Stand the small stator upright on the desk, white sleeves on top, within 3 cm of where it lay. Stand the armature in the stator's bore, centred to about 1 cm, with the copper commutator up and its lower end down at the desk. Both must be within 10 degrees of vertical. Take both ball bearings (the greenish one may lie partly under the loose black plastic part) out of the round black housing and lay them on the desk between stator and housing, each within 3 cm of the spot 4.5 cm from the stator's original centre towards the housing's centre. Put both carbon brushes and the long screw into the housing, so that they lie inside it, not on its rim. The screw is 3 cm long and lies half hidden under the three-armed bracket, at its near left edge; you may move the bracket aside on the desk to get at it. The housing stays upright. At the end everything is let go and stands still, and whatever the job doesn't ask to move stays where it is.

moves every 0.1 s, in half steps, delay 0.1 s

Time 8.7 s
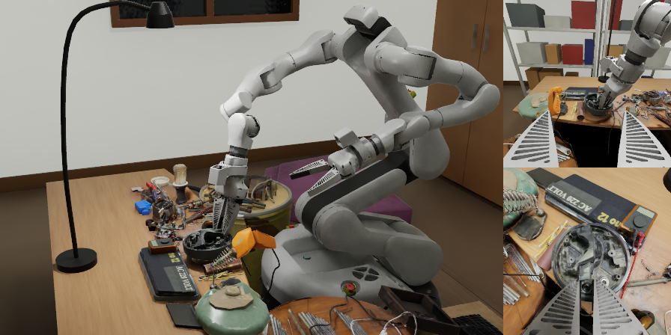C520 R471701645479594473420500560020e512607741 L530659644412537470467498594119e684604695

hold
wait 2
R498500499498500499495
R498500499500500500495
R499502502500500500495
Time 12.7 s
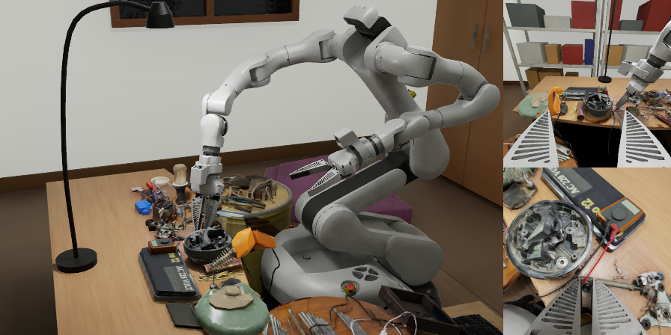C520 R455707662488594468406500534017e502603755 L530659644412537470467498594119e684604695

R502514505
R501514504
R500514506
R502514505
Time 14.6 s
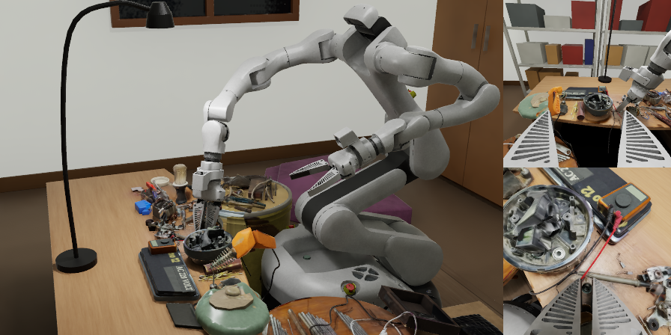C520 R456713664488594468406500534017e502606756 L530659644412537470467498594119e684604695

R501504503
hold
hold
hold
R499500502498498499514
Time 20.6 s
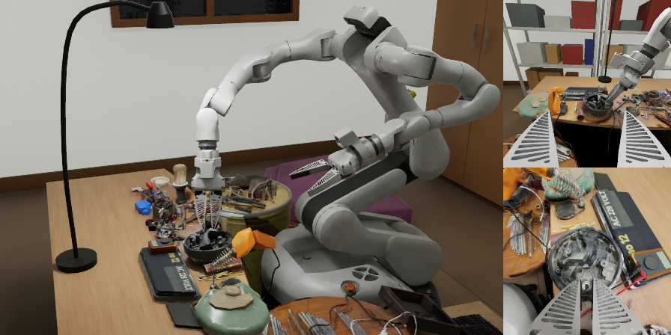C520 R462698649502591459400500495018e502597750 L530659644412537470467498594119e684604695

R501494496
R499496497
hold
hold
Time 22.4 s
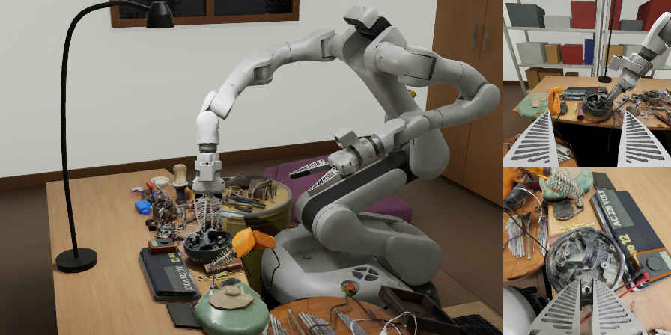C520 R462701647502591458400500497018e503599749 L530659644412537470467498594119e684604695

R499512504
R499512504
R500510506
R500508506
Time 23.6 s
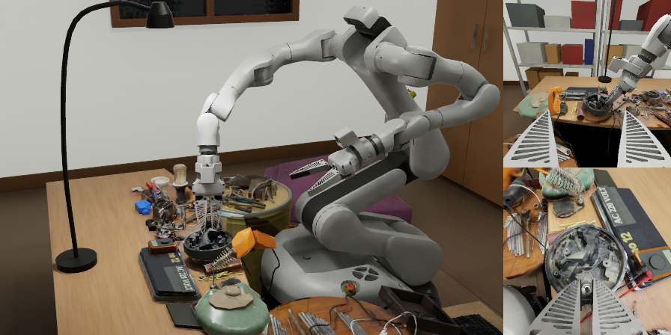C520 R462702648501591458400500496018e503600749 L530659644412537470467498594119e684604695

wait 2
R499498502500500500495
R500496500500500500495
R498496499500500500495
R498498499500500500495
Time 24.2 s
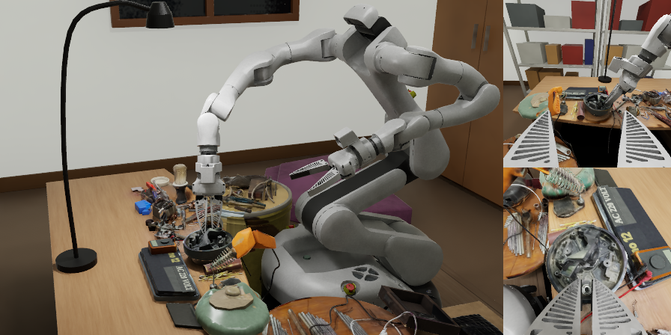C520 R462702648502591459400500496016e503600749 L530659644412537470467498594119e684604695

R500498500500500500495
R500498500500500500509
hold
hold
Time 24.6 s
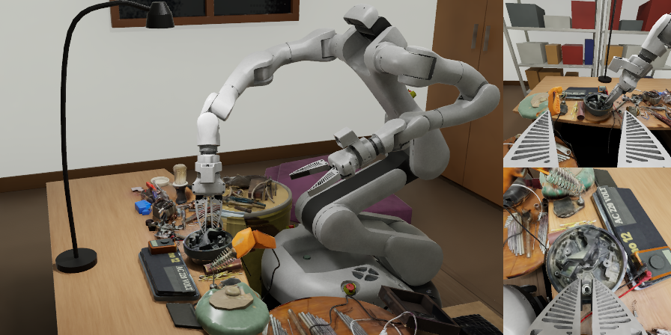C520 R462702648502591459400500496016e503600749 L530659644412537470467498594119e684604695

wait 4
R500494500
R501488498
R501478498
R501468498
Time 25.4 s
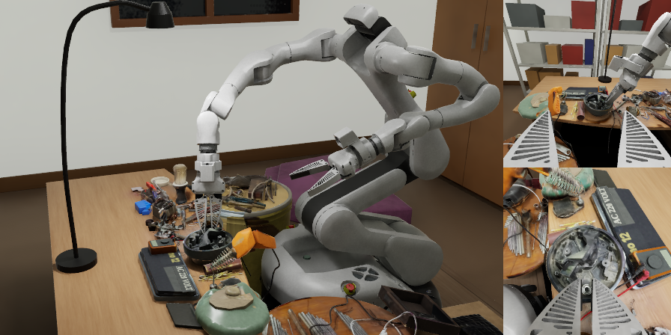C520 R462700648501591459400500496016e503598750 L530659644412537470467498594119e684604695

R499456504
R497446509502502501500
R491476535513510500500
R490510556521516501500
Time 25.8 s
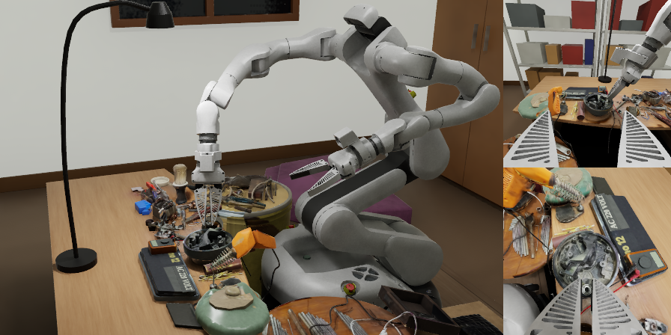C520 R462693651501592461400500498017e500593752 L530659644412537470467498594119e684604695

R495520547516512502500
R500534536510508502500
R503548533508506501500
R510542525507504498500e508530501
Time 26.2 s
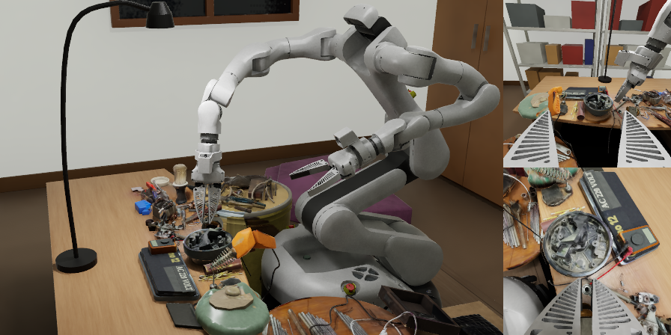C520 R460697659496595470400498506017e500593751 L530659644412537470467498594119e684604695

R510538519e509530499
R508542520503502497500
R506538519504502499500
R505532510
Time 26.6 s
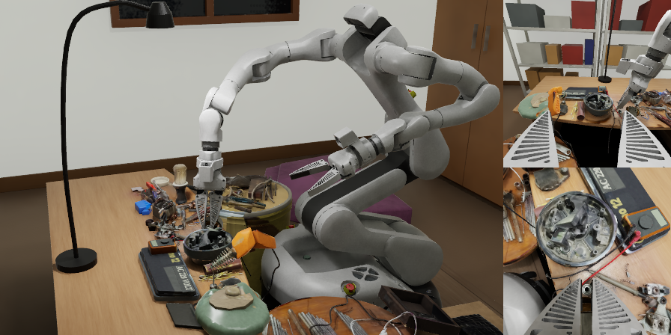C520 R460704663496596473400499509017e502598751 L530659644412537470467498594119e684604695

R504528506
R502522505
R503518503
R501518503
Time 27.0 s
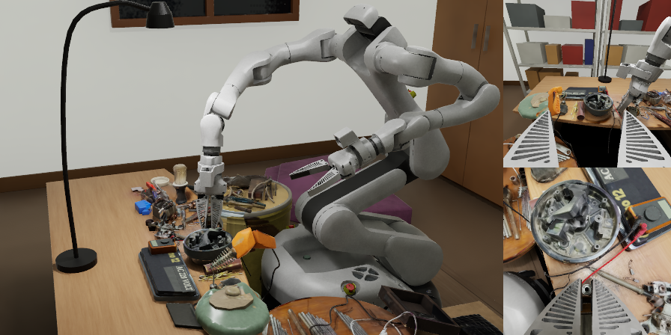C520 R461708665496597474400499509017e502600751 L530659644412537470467498594119e684604695

R501518504
R503514503
R501512503
R501514503
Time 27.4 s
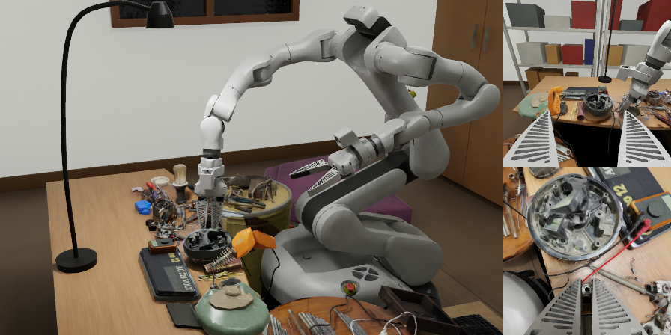C520 R461710665496597474400499509017e503601751 L530659644412537470467498594119e684604695

R501512503
R504508501
R502506501
R502506501
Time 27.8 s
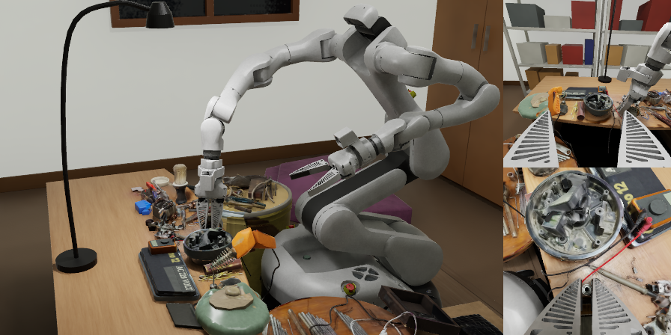C520 R461711665496597474400498509017e503602752 L530659644412537470467498594119e684604695

R502506501
R502506501
hold
hold
hold
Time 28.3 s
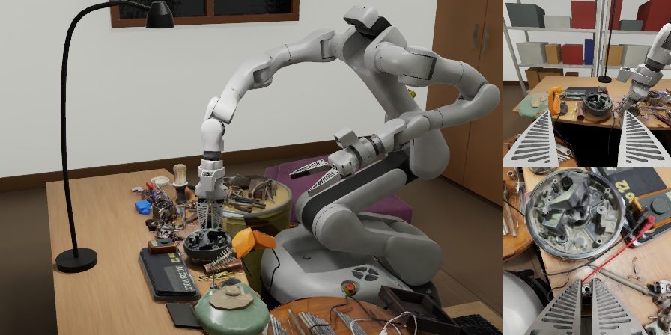C520 R461712665496597474400498509017e503602752 L530659644412537470467498594119e684604695

hold
R500500500500500500514
hold
R500500500500500500496
R500500500500500500495
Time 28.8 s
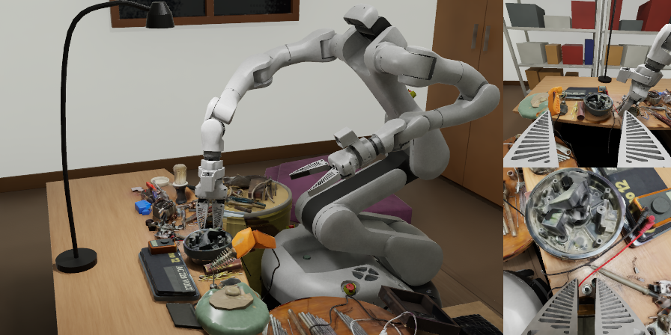C520 R461712666496597474400498509026e503602752 L530659644412537470467498594119e684604695

hold
hold
hold
hold
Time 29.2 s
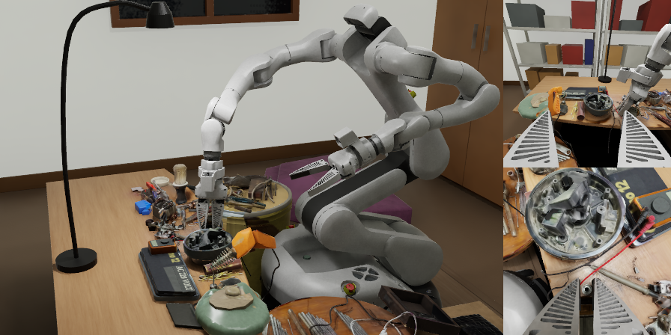C520 R461712665496597474400498509022e503602752 L530659644412537470467498594119e684604695

hold
R500496500
R499490497
R498480495
R495468492
R473456492487506500500
R448446496478512503500
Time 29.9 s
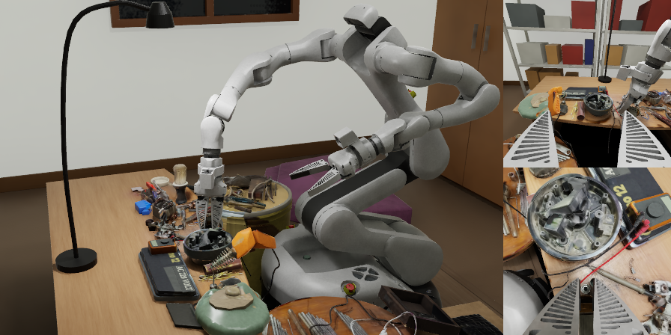C520 R460708665496596473400498509022e502601753 L530659644412537470467498594119e684604695

R426466511473516503500
R428484512471516502500
R453500513480512501500
R464504510483510500500
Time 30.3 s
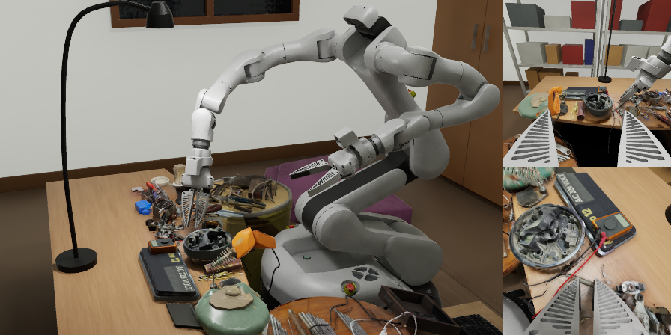C520 R447703665490590457402497518022e497601767 L530659644412537470467498594119e684604695

R465502502481508499500
R466504505484508498500
R471504502487508500500e509528522
R480502503491506501500e508522514
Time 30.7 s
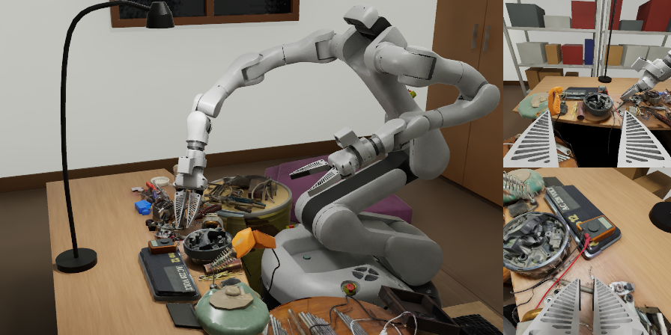C520 R441703666487585449403499523022e497605774 L530659644412537470467498594119e684604695

R497514501
R499510491
R498508489
R500508489
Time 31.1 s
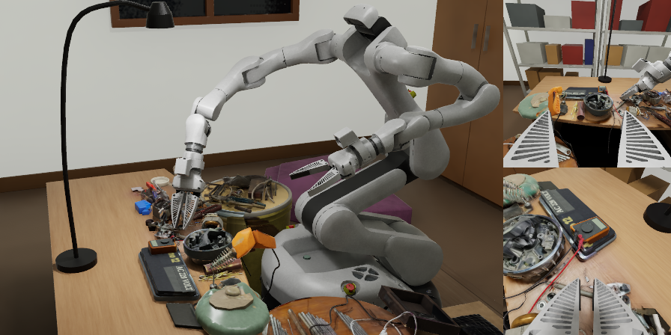C520 R438705665485583446403500526022e498608774 L530659644412537470467498594119e684604695

R499508491
R501508492
R501508492
R501508492
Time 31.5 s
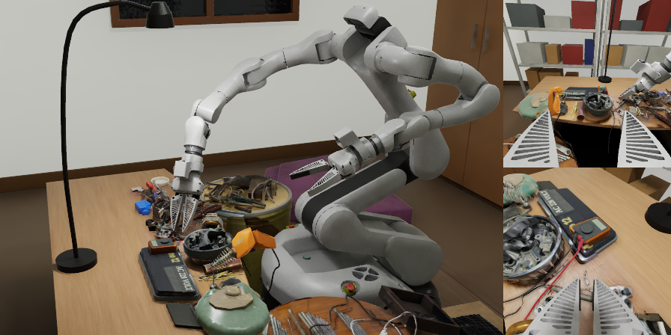C520 R437706664485583446403500526022e499609771 L530659644412537470467498594119e684604695

R501504496
hold
hold
hold
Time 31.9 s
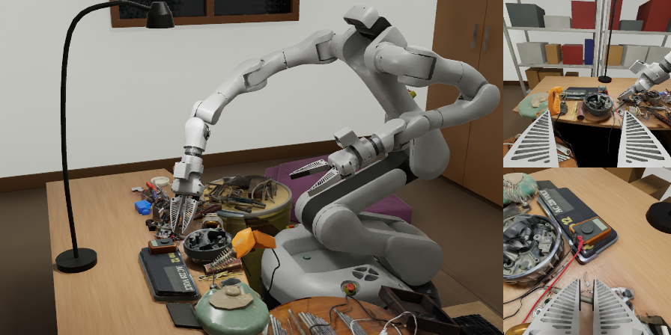C520 R437707663485583446403500526022e500609770 L530659644412537470467498594119e684604695

R501504498
R499508496
R500510494
R500506494
R499506496
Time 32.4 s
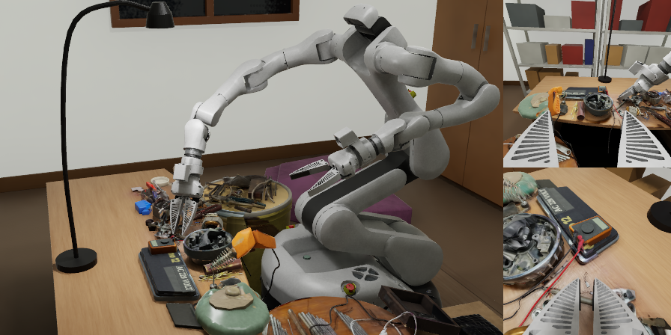C520 R437708662486583446403500526022e500610769 L530659644412537470467498594119e684604695

R499508496
R500510494
R499508496
R499506496
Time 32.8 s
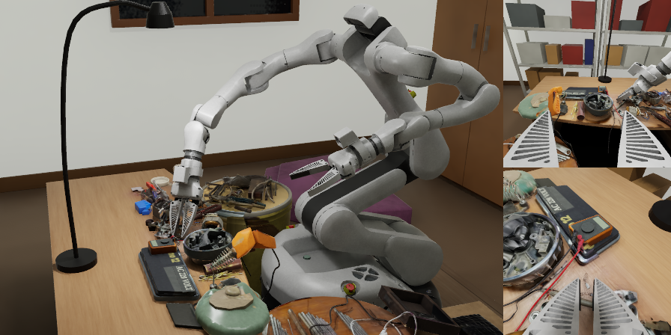C520 R437710661486583446403500526022e501611767 L530659644412537470467498594119e684604695

R499508496
R500510494
R499508496
R499506496
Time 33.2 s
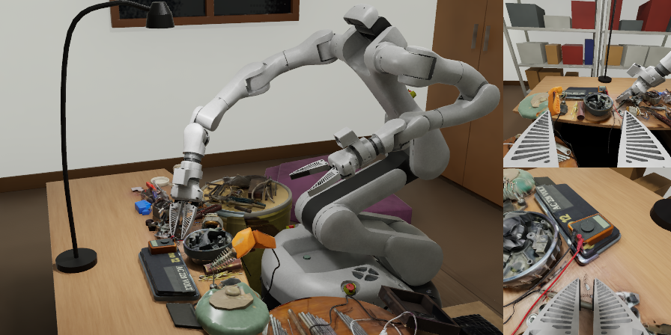C520 R437711661486583446403500526022e502612765 L530659644412537470467498594119e684604695

R498508495
R500510494
R500508494
R500508494
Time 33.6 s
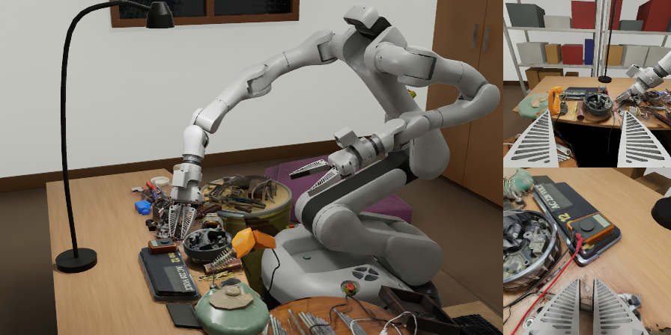C520 R436713660486583446403500526022e504613762 L530659644412537470467498594119e684604695

R500506494
R499506496
R499504496
R501504496
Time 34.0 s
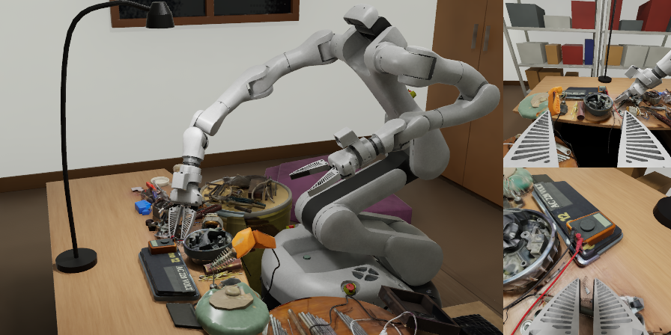C520 R436714659486583446403500526022e505613760 L530659644412537470467498594119e684604695

R500500500
R500500500
hold
hold
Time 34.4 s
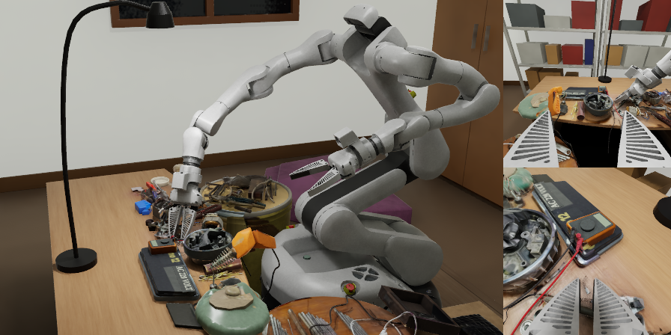C520 R436714659486583446403500525022e505613760 L530659644412537470467498594119e684604695

R499500502500500500495
R499500502500500500495
R500500500500500500495
R500498500500500500495
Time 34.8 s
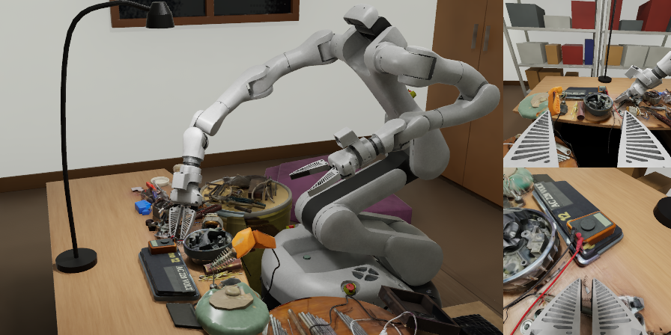C520 R436714659486583446403500525017e505613760 L530659644412537470467498594119e684604695

R500498500500500500495
R500500500500500500495
R498500499500500500495
R498498499500500500495
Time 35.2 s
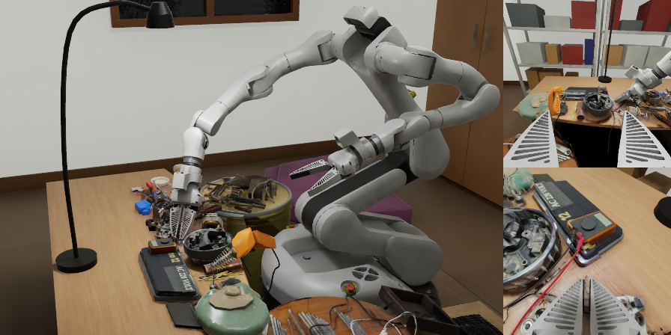C520 R436714659486583446403500525009e505613760 L530659644412537470467498594119e684604695

R500498500500500500495
R500498500500500500495
R498500499500500500509
hold
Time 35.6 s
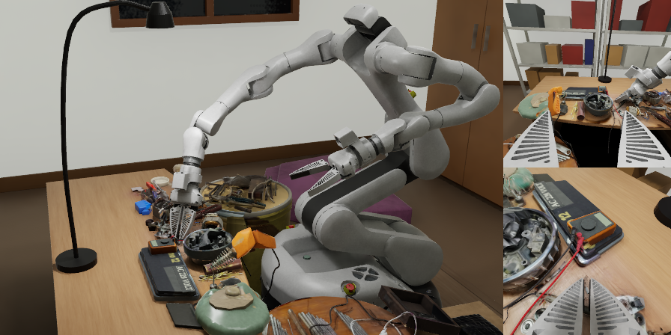C520 R436714659486583446403500525009e505613760 L530659644412537470467498594119e684604695

hold
hold
hold
R508470503
R514438507500496500500
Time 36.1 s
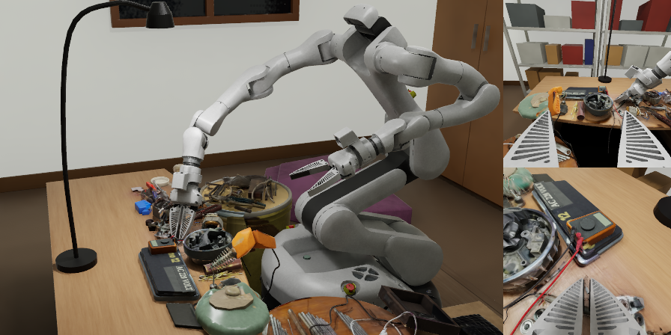C520 R437713659486583446403500525009e504613761 L530659644412537470467498594119e684604695

R522418497500492500500
R531412484499488502500
R546420472497486501500
R554430469498484499500
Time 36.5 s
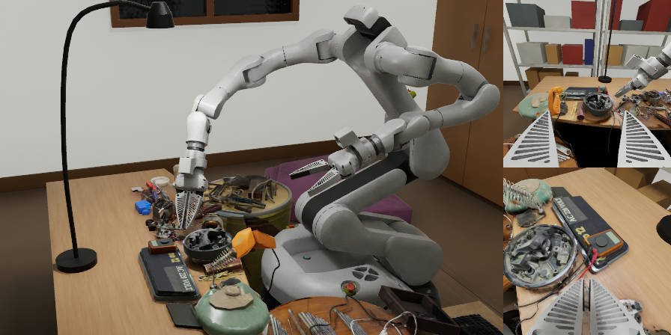C520 R444699657490583445402500518009e498606769 L530659644412537470467498594119e684604695

R559462468500486500500
R559484466500488500500e504506489
R548498473501492498500e508514490
R545516482501494498500
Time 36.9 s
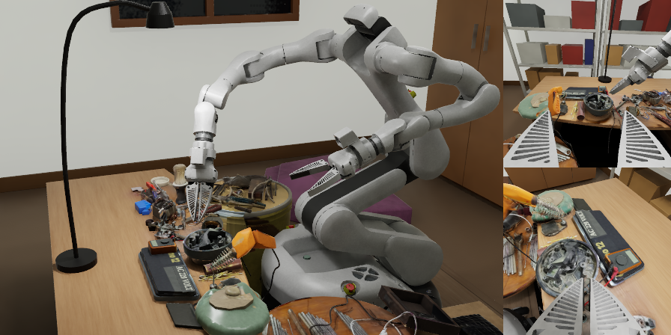C520 R454691651495582444400499509009e497603769 L530659644412537470467498594119e684604695

R540518483500494500500
R534516483
R522512487500496500500
R514516492
